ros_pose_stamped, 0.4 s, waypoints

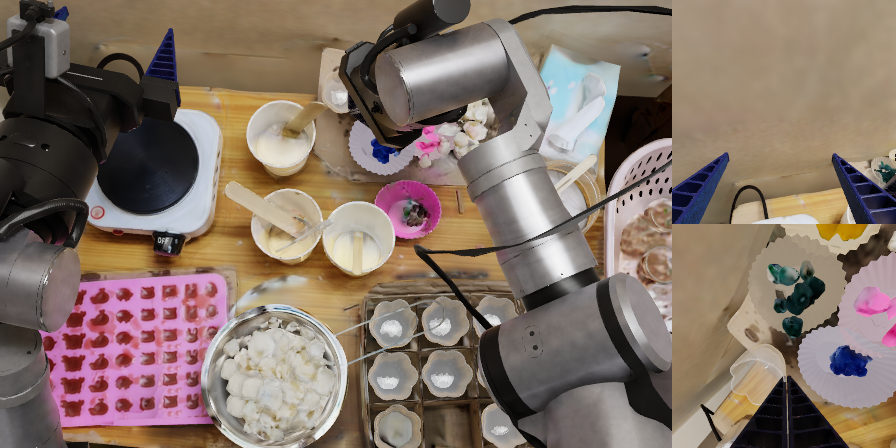R 560 -15 50, 29 25 -92, -72 -57 -39, 4. L 539 219 268, 95 -15 -28, -16 -99 -1, 103. Camera 182 -14 946, 25 2 -97, 6 -100 0
right_pose: {position: {x: 0.5604, y: -0.0147, z: 0.0501}, orientation: {x: -0.883, y: 0.425, z: -0.080, w: 0.180}}
right_gripper: {position: 0.0036}
left_pose: {position: {x: 0.5389, y: 0.2190, z: 0.2675}, orientation: {x: 0.797, y: -0.065, z: 0.598, w: 0.045}}
left_gripper: {position: 0.1034}

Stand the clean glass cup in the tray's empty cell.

right_pose: {position: {x: 0.5411, y: -0.0259, z: 0.1001}, orientation: {x: -0.883, y: 0.426, z: -0.075, w: 0.182}}
right_gripper: {position: 0.0000}
